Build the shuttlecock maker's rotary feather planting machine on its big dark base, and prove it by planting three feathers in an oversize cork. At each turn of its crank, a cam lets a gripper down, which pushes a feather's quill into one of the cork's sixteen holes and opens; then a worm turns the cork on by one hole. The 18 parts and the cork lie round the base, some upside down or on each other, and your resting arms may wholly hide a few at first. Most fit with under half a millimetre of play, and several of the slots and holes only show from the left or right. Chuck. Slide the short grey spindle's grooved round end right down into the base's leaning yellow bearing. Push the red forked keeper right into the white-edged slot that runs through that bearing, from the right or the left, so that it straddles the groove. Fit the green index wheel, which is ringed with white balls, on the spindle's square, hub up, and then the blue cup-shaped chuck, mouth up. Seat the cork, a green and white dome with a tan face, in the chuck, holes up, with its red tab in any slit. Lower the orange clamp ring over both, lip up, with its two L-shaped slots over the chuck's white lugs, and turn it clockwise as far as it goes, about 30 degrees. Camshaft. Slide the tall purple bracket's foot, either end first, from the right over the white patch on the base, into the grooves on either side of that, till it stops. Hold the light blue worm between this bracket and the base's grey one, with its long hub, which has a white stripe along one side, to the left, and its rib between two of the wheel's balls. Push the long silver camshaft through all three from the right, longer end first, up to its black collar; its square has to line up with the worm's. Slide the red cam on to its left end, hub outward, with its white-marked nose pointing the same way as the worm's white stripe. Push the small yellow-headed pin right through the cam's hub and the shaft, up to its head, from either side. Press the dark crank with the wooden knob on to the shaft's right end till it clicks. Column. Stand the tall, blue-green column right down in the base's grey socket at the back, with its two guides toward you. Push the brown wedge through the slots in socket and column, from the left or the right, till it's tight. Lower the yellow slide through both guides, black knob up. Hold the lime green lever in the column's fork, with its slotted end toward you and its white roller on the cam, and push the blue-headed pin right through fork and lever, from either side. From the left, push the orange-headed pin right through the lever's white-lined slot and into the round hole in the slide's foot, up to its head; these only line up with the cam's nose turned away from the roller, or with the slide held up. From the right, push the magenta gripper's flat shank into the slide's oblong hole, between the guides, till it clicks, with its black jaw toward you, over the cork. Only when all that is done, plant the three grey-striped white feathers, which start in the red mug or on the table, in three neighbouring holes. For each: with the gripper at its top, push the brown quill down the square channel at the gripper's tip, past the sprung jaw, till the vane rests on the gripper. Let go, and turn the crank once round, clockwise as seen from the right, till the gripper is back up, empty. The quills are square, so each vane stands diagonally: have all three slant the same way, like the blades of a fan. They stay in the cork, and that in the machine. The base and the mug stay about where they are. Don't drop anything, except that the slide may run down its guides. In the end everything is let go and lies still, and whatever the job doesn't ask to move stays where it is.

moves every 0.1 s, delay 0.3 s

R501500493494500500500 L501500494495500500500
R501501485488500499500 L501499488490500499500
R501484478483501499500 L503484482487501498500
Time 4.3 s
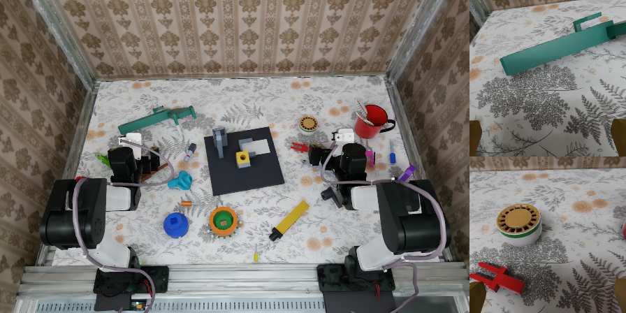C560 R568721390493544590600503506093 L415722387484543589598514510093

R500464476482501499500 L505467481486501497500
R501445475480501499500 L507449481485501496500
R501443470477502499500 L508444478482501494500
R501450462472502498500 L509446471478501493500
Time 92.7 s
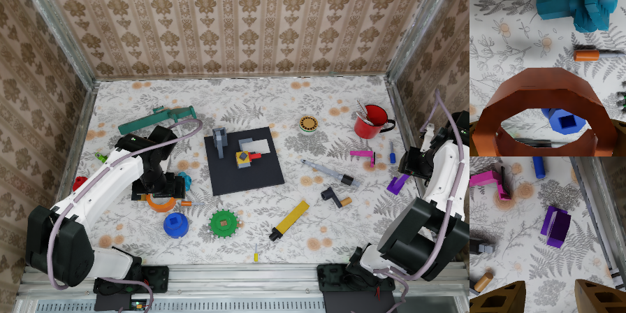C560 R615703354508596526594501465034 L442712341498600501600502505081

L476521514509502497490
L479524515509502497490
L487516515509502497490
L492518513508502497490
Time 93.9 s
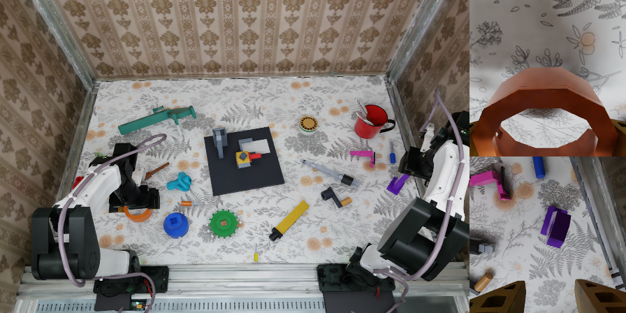C560 R615703354508596526594501465034 L422731341498600500600502509081

L505508503503501498490
L506508503503500498490
L506506504504500498490
L505503505504500498490
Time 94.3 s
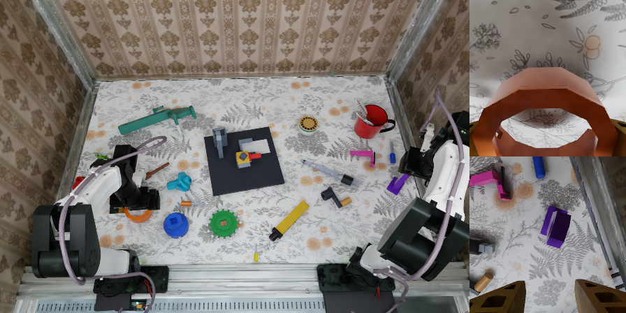C560 R615703354508596526594501465034 L422733340498600500600502509081

L505500506505500498490
L505499506505500498490
L505499506505500498490
L505499505504500498490
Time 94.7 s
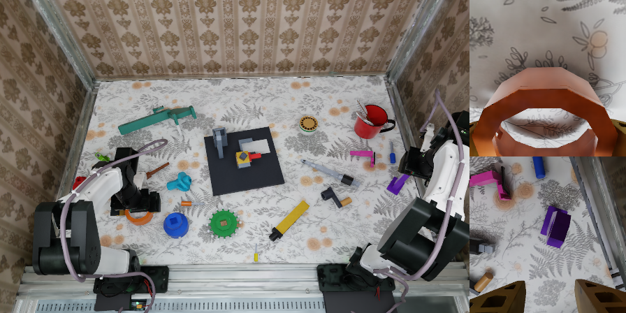C560 R615703354508596526594501465034 L422735340498600499600502509081

L505498505504500498490
L504497505503500498490
L502497503503500498490
L502497502
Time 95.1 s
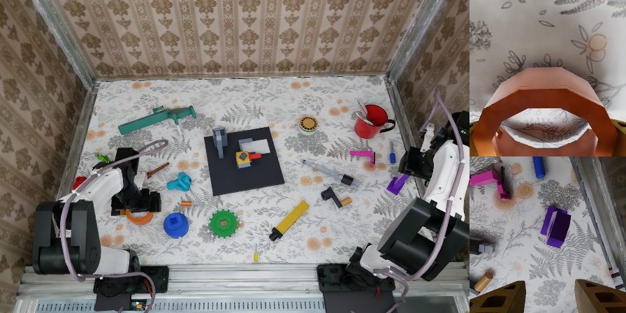C560 R615703354508596526594501465034 L422736340498600501600502509081

L502497501
hold
hold
hold
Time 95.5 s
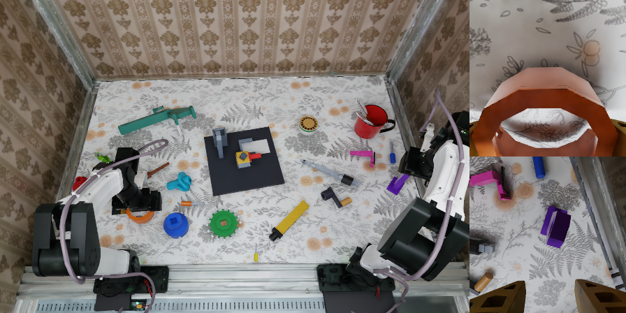C560 R615703354508596526594501465034 L423735341499600503600501509081

hold
hold
hold
L499504501501499500490
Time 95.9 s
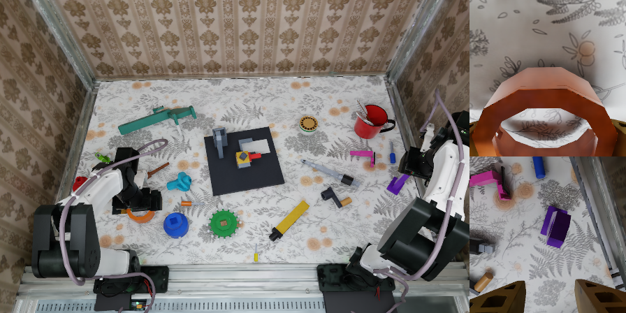C560 R615703354508596526594501465034 L423735341500600504600500509081

L498507502502498499490
L498509501
L498508501
L498505502
L498505501
L498504500500499500490
L498503500
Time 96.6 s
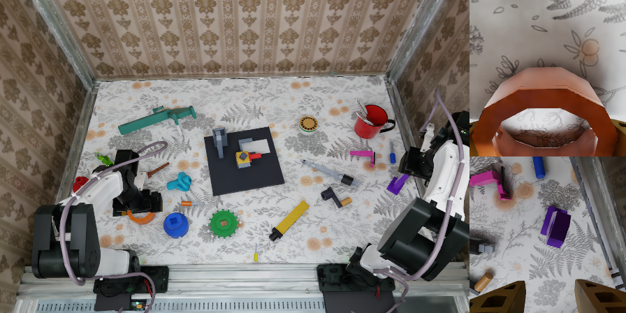C560 R615703354508596526594501465034 L423737341501600504600499510081

L499503500499499500514
L498503500499499500513
L498504500499499500512
L498504500
L499503499
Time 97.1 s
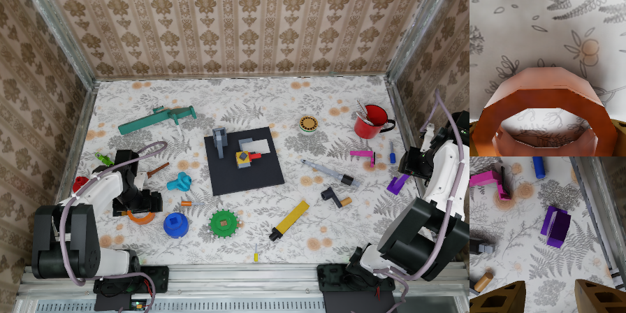C560 R615703354508596526594501465034 L423737341501600505600499510087

L499503499
L499494494497500500500
L499485489495500500500
L500476489495500500500
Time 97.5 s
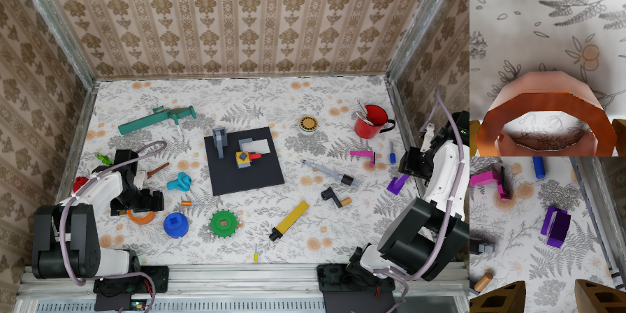C560 R615703354508596526594501465034 L423737341501600506599499510093

L500467492497499500500
L511460504500503500485
L522459509500507501485
L534467510499511501482
L540476508499513501490
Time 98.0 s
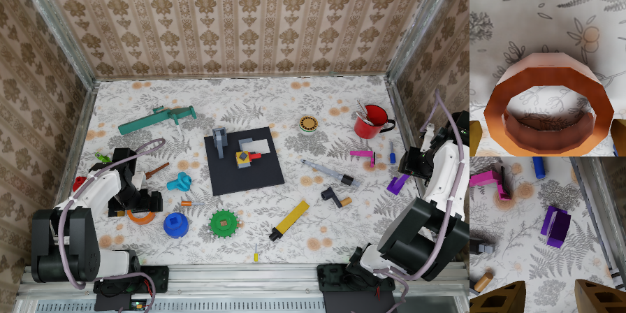C560 R615703354508596526594501465034 L423732340501600502599499511090

L539484506497511501494
L540489503497510502500
L542489504498510501500
L542489502499510501500
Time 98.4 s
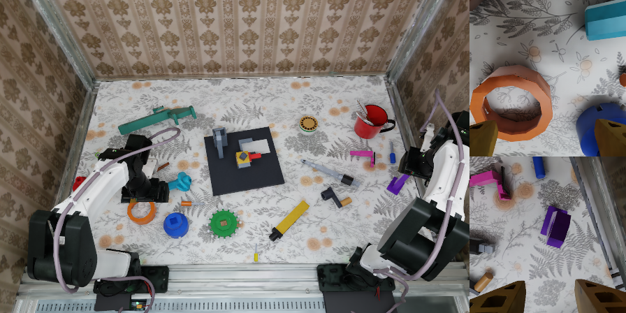C560 R615703354508596526594501465034 L434723345502600505600498497069

L542491499499510502500
L543492497500510502500
L543493495500510502500
L542495492500508502500
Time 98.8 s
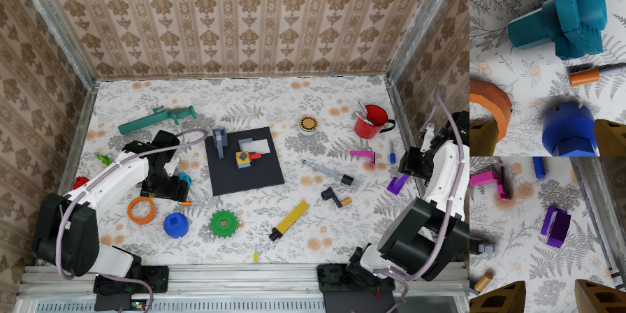C560 R615703354508596526594501465034 L448722346503600504598498483068

L541496491500508501500
L541496489501508501500
L542498487501508501500
L541498486502508501500
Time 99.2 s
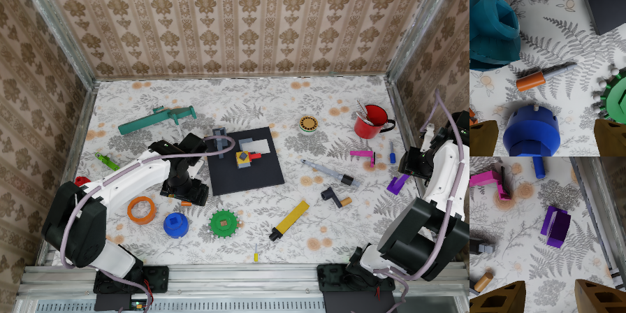C560 R615703354508596526594501465034 L462721344503600503595498470068

L537500487502507501500
L530499492503505500500
L525500494503504500500
L521500495503503500500
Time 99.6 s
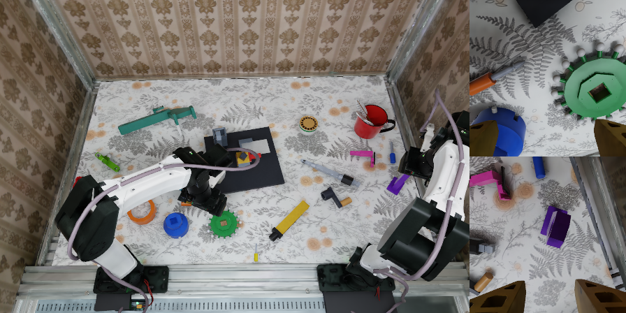C560 R615703354508596526594501465034 L475723338502600501591498459068

L519501495502503500500
L517501496502503500500
L515500498503502500500
L515499498503502500500
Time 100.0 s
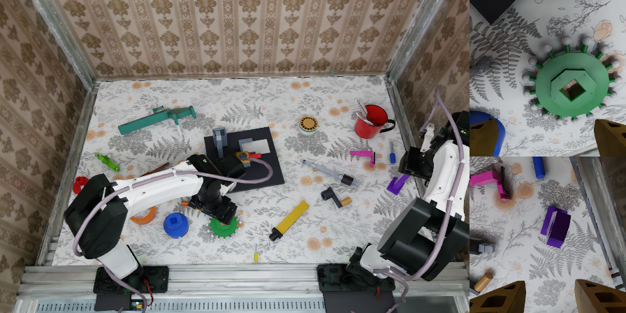C560 R615703354508596526594501465034 L481724334502600500589498454068

L515499498503502500500
L514500498502502500500
L514499499502502500500
L512498501503501499500
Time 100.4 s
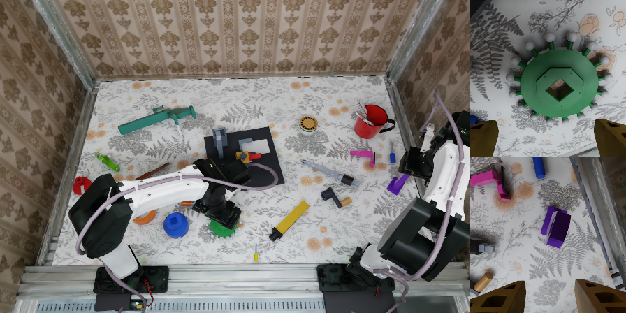C560 R615703354508596526594501465034 L483726331502600500587499451068

L511496502503501499500
L509496503
L508496503
L507496503
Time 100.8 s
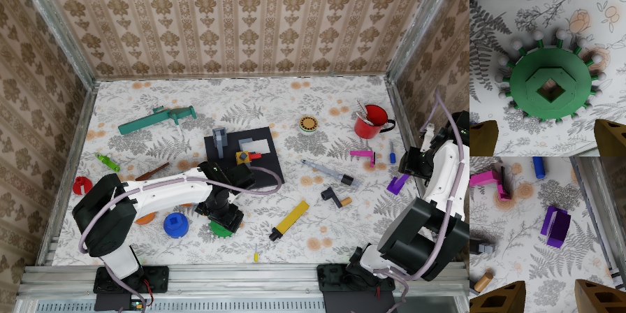C560 R615703354508596526594501465034 L485727330501600500587499450068

L507496503
L506496503
L503498503
L500500502
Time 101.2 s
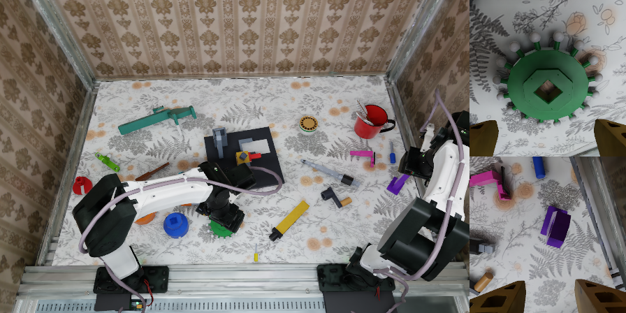C560 R615703354509596526594501465034 L486726330502600500587498450068

L498501502
L498500501
hold
hold
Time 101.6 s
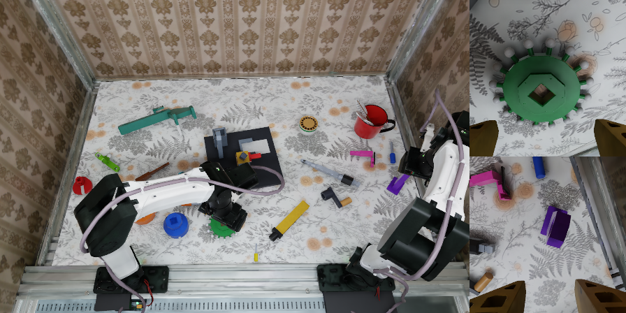C560 R615703354509596526594501465034 L487726331503600501586498450068

hold
hold
L499508501
L499514502501500501500
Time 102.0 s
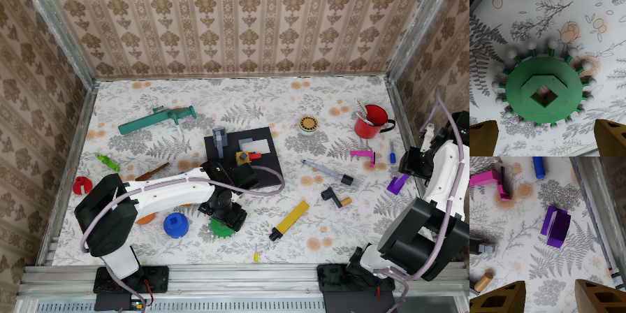C560 R615703354509596526594501465034 L487726331502600502586499450068

L499519503
L498517502
L496518500
L495517499
L494518498
L494516498
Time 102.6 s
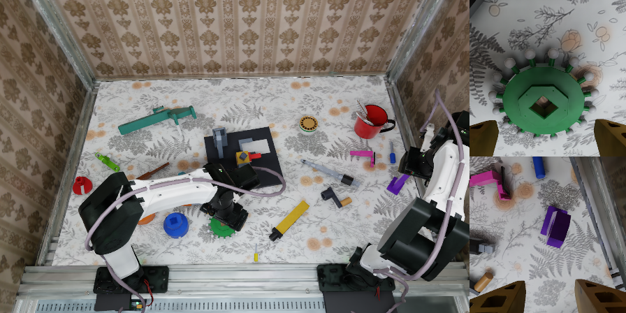C560 R615703354509596526594501465034 L488729332502600504586500450068

L494514499
L494513500499499501500
L493514499
L492515498
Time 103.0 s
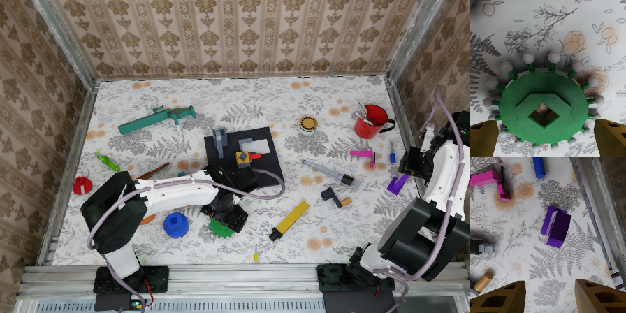C560 R615703354509596526594501465034 L488731332502600504586500450068

L491514498
L492511499
L493509499
L493508498
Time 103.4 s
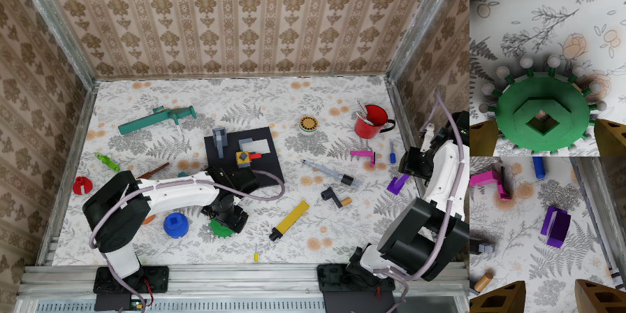C560 R615703354509596526594501465034 L488733332502600504586500450068

L493508498
L492508498
L494507498
L496504499
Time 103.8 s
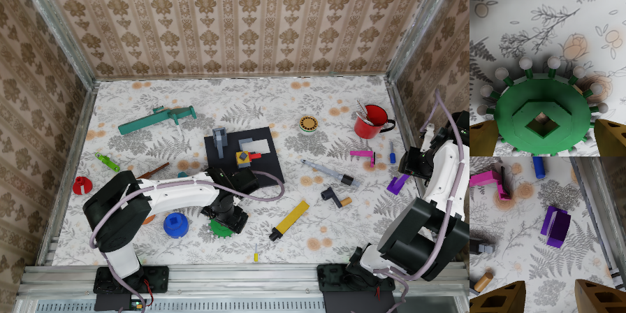C560 R615703354509596526594501465034 L488734332502600504586500450068

L499502501
hold
hold
hold
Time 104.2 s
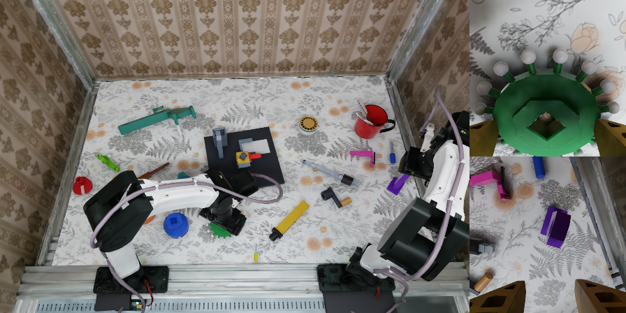C560 R615703354509596526594501465034 L486736331501600503586501450068

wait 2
L499501499
L499502499
L500502499500501501460
L500502499500501501460
L499502499500501501460
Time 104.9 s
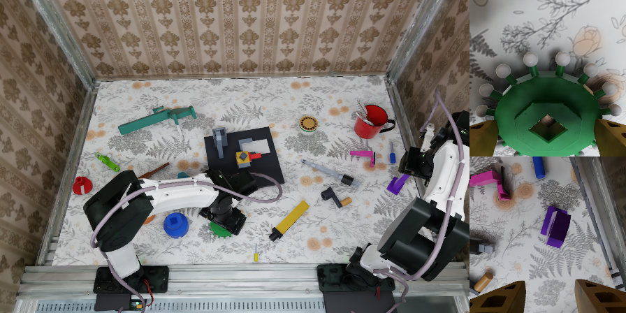C560 R615703354509596526594501465034 L486736332501600503587501450068

L499501499500501501460
L498502499500501501460
L498502499500501501460
L499502499
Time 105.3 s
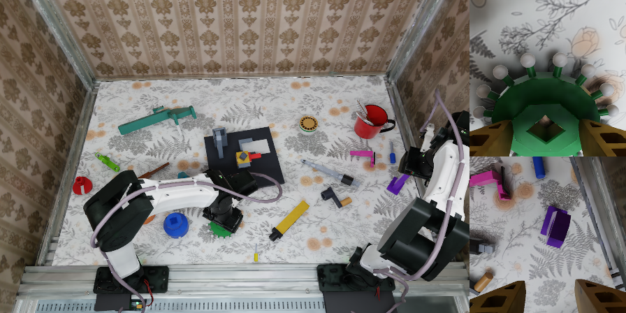C560 R615703354509596526594501465034 L487736332501600503587500450046

L499501499
L498501499
L498501499
L498501499
L498501499
L498501500
L498501500
L494492497499499503490
L490482495499498505490
L490466503502492506490
L490450512504485506490
L501437524509480502490
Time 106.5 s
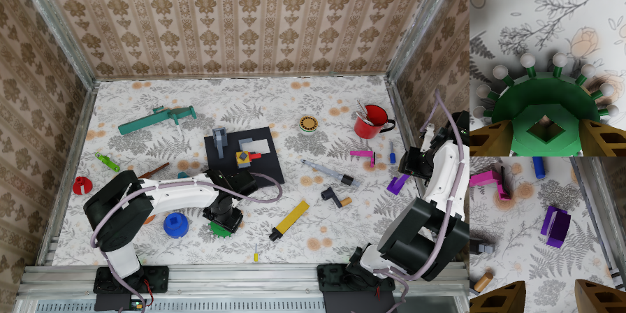C560 R615703354509596526594501465034 L487736332501600503586500450046

L509431532513477498490
L509433536514474496490
L506436536514473496490
L506441537514473496490
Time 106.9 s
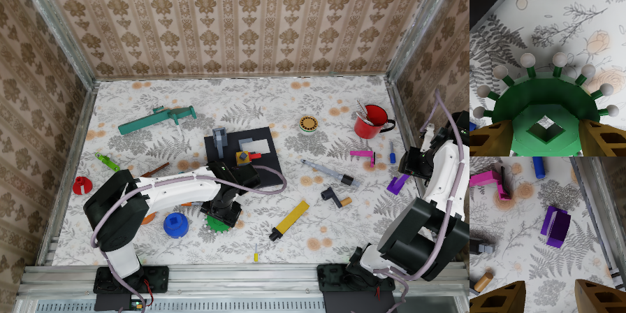C560 R615703354509596526594501465034 L485727335494600506590508458046

L507446538513474496490
L509456539512475496490
L510462539512475495490
L507469531510480495490
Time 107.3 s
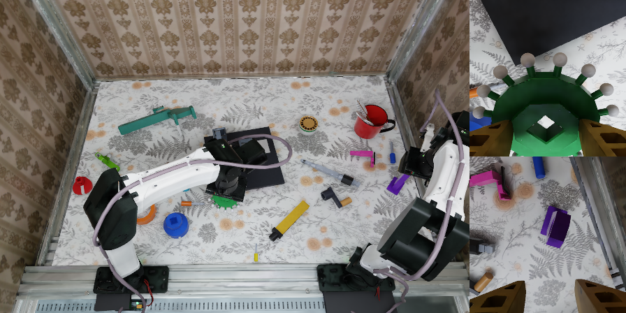C560 R615703354509596526594501465034 L490710347495598519598508480046

L511475532510482494490
L515478534511483493490
L520480538512483492490
L514481528510487492490
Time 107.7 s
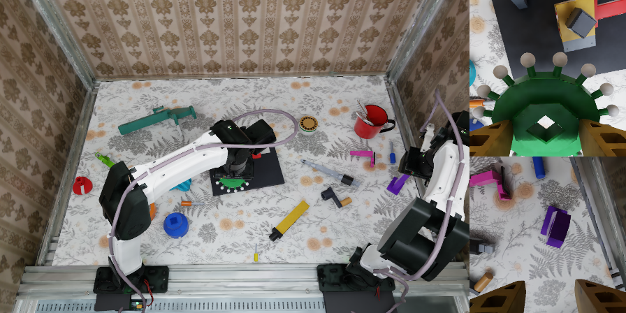C560 R615703354509596526594501465034 L494703357493596528600507500046

L511486524508489493490
L511490522507491493490
L514493524507492493490
L513494523507493493490
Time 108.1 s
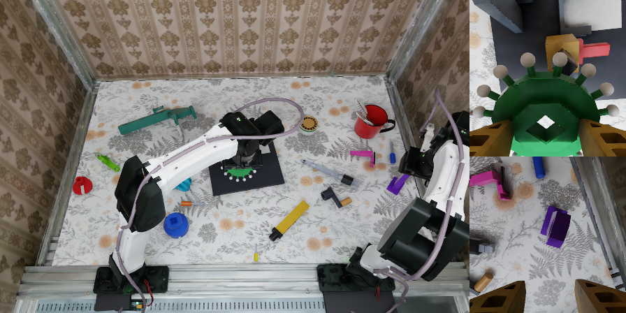C560 R615703354509596526594501465034 L498703365492594532599505511046

L513490522508493492490
L512484520508494492490
L511484518508495492490
L509486516507496493490
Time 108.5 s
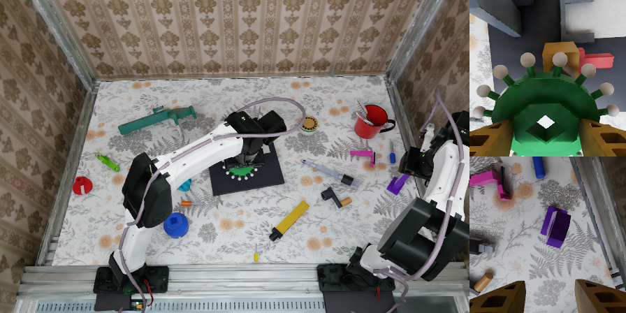C560 R615703354509596526594501465034 L499707368489594532599506515046

L506489514506497493490
L505492513505497494490
L504494512504498495490
L504493510504498495490
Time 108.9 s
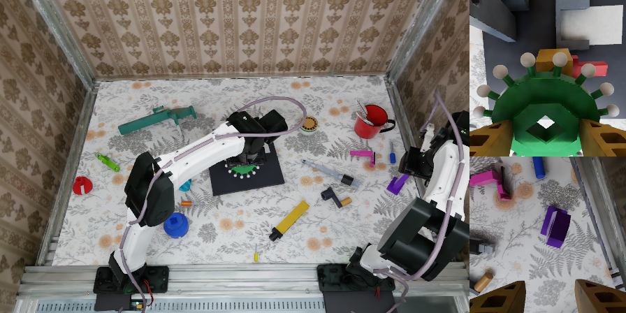C560 R615703354509596526594501465034 L500708370490594534599504517046

L504492509504498496490
L504492508503498496490
L504490508503498496490
L504490508503498496490
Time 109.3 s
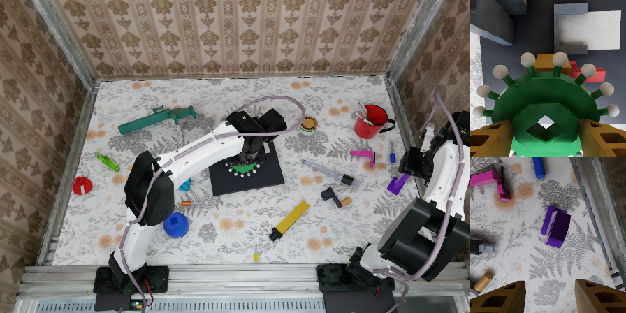C560 R615703354509596526594501465034 L500709371491593535598503517046

L504489508504498495490
L504489507504498495490
L504489507503499496490
L503490506503499496490
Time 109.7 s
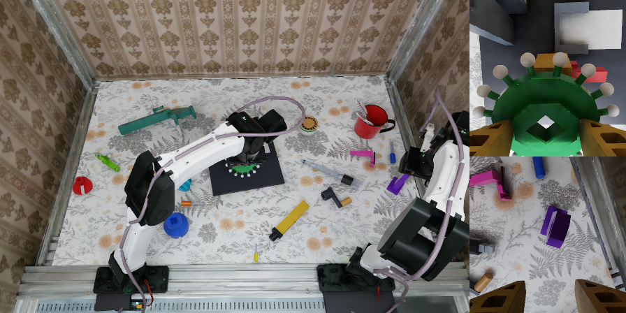C560 R615703354509596526594501465034 L500709371491593534598503517046

L503490505503499497490
L503492502502500498490
L503493499
L502494498
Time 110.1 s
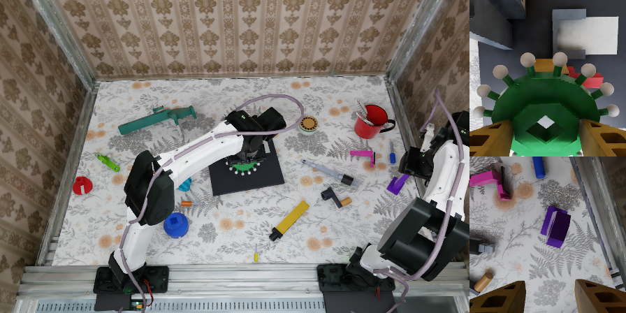C560 R615703354509596526594501465034 L500708373492593536598501519046

L501496498
L500496498
L499496499
L499496499
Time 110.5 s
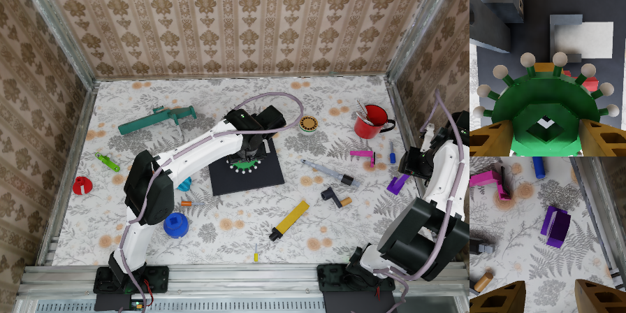C560 R615703354509596526594501465034 L501707374493593537598499519046

L499496499
L499497499
L499497499
L499497499
L499497499
L499498499
L499498499
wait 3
L499503499
L499503499
L500504500
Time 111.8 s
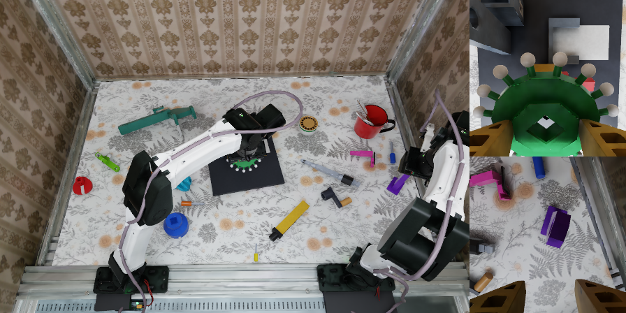C560 R615703354509596526594501465034 L501706374494592538598498519046

L500505500
L499506501
L499507501
L499508501
L499508500
L499508500
L499508500
L499508500
L499508500
L500507501
L501505501
L501504501
L501504500
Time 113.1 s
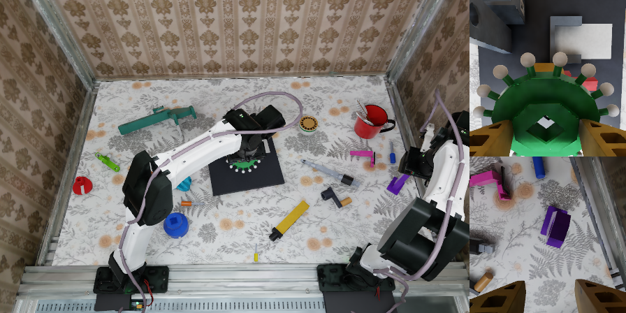C560 R615703354509596526594501465034 L501707373494593537598499519046

L500503500
L500502500
hold
hold
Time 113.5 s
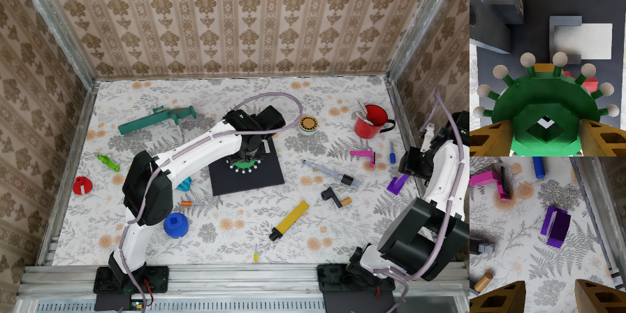C560 R615703354509596526594501465034 L501707374494593537598499519046

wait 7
L500502500
L500503501
L500504501
L501505501
L501505501
L501506501
L500506501
L500506501
L500505501
L501504501
L500504501
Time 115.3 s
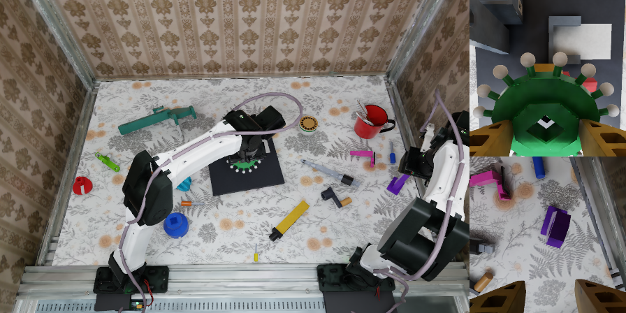C560 R615703354509596526594501465034 L501708374494592538598499519046

L500504500
L500504500
L500503500
L500502500
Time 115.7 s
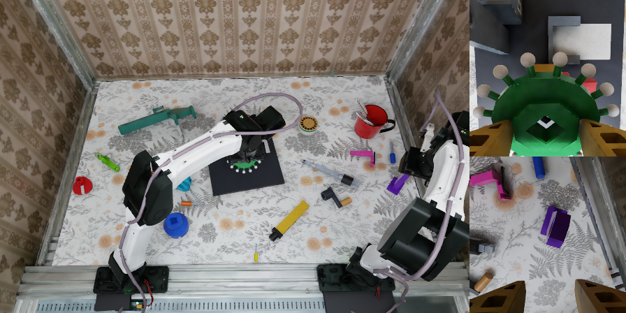C560 R615703354509596526594501465034 L501708374494592538598498519046

hold
hold
hold
L499501501500499500508
